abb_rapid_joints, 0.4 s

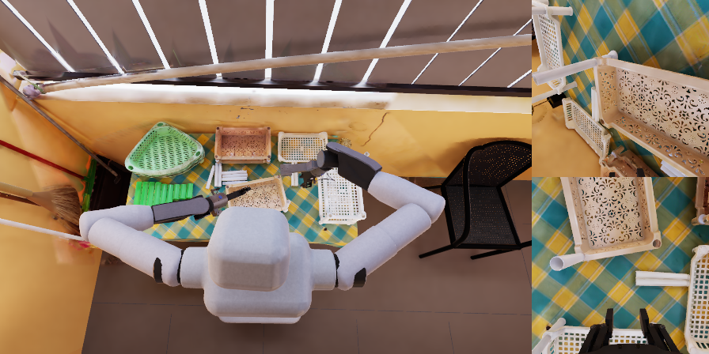R joints 91 57 -114 -107 30 36 49, 359 -175 189, -1 21 -98, 100 4 0, 31. L joints -56 65 109 -120 51 11 -12, 318 70 152, 46 -60 -66, -14 68 -72, 26. Camera 7 -9 1309, 31 -1 -95, 2 -100 1
T_ROB_R: MoveAbsJ [90.5,57.1,-114.1,-106.6,30.4,35.9,49.1], vmax, fine, tool0;
T_ROB_R: g_MoveTo 31.0;
T_ROB_L: MoveAbsJ [-56.2,65.0,109.1,-119.6,51.4,10.8,-12.4], vmax, fine, tool0;
T_ROB_L: g_MoveTo 25.7;

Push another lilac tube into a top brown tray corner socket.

T_ROB_R: g_MoveTo 31.7;
T_ROB_L: MoveAbsJ [-41.3,70.6,97.3,-118.7,17.7,20.9,0.7], vmax, fine, tool0;
T_ROB_L: g_MoveTo 26.4;
